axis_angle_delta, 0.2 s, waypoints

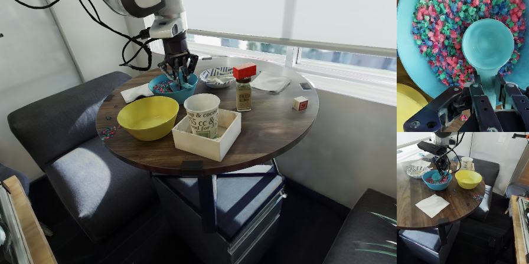R 658 -7 69, 1 1 -100, 96 -28 0, 21. Camera 233 -571 383, 51 62 -59, 71 -69 -11

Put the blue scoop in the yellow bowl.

position: -2.3 -0.8 4.7; rotation: -0.71 0.70 0.04 0.9; gripper: 0.0
